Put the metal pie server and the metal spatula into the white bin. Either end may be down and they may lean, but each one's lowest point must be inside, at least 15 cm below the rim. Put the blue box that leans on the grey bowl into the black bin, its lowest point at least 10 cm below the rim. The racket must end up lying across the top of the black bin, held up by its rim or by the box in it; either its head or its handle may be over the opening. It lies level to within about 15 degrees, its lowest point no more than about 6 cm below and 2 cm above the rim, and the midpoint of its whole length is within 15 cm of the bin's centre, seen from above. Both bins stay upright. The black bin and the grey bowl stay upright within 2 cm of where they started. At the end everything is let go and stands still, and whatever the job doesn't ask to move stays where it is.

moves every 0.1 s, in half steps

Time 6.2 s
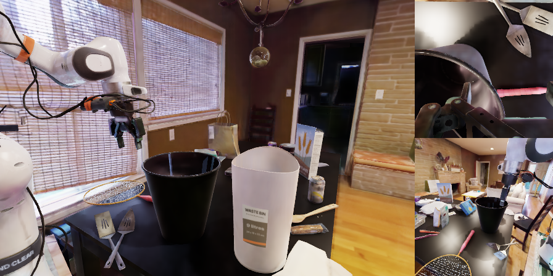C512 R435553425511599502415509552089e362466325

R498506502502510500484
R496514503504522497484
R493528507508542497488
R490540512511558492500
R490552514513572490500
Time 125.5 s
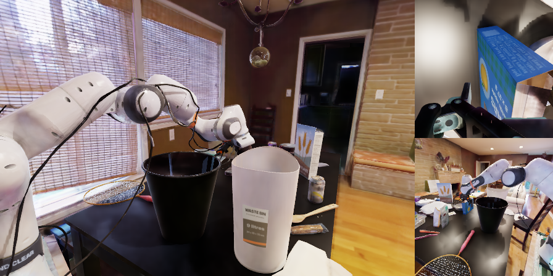C512 R554601489530595507549479585088e446512408

R515494480494498513500
R511496482494498511500
R502500486493498509500
R496502488493500507500
R493502493495500505500
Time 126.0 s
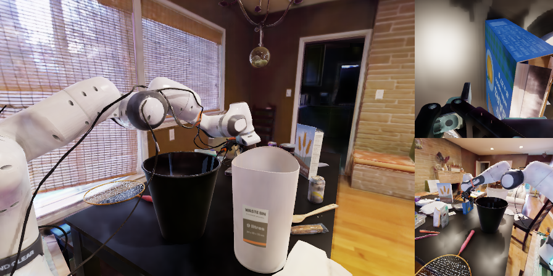C512 R556600486525597504549484586088e449516407

R493502497
R493502497498500502460
R493504497498500502460
R493502497498500502460
R493502497498500502460
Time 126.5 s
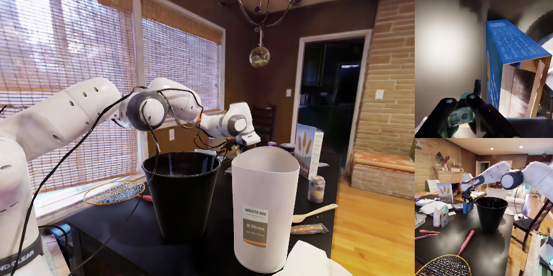C512 R556600486524597504549485586061e449517407

R495502497498502502460
R497500496498502500460
R500500498500502500460
R500500498500500500460
R500500498500500500460
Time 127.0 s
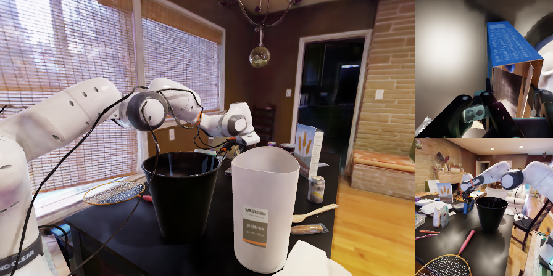C512 R555601486524597503549485586042e449516407

R497480492500500500460
R492460485
R489436479498500500490
R482414472
R471384466491494505490
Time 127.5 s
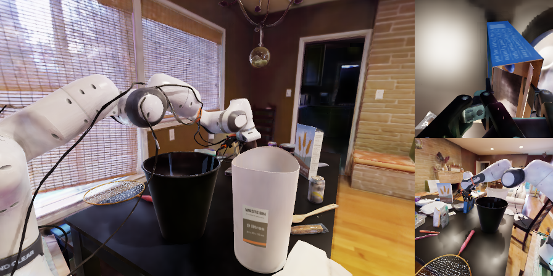C512 R555595485523597503549485586042e448513406

R460364460487490508490
R447344457481480509490
R441334458479474509490
R435332459477466507490
R431334460477462506490
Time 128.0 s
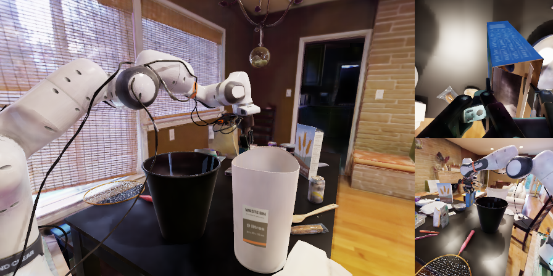C512 R546568479516599496538497592042e444500403

R430340462476460502490
R428344462476458502490
R421350459476458500490
R417354456476458500490
R405364447475460498490
